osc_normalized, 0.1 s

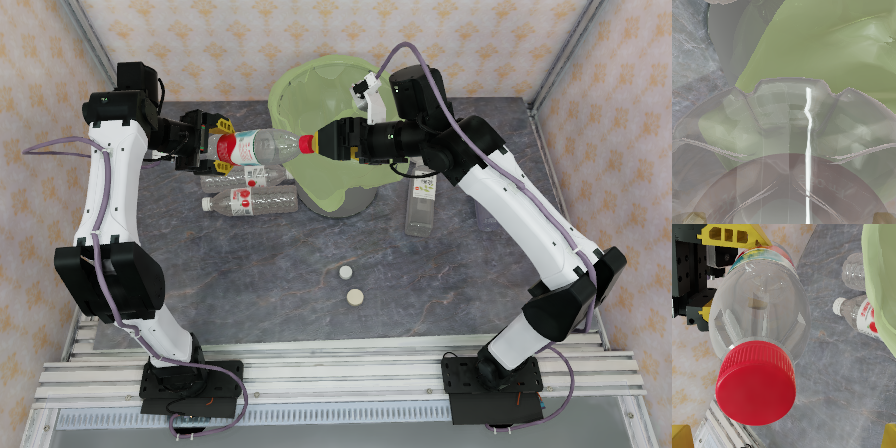R 315 31 361, 28 83 -48, 45 -56 -70, 62. L 371 213 281, 31 -66 -68, 89 -6 46, 53. Camera -151 37 947, 48 -3 -88, -2 -100 2

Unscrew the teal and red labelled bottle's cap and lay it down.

[0.016, 0.031, -0.010, 0.000, -0.001, 0.005, -0.34, 0.000, 0.000, 0.000, 0.000, 0.000, 0.000, 0.73]
